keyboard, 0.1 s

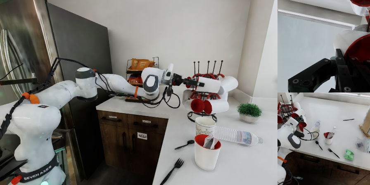R 346 144 622, 92 20 -33, 30 17 94, 5. Camera 426, -1 27 96, 100 5 0

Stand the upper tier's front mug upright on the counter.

> r10 s2 k3 j1 x5
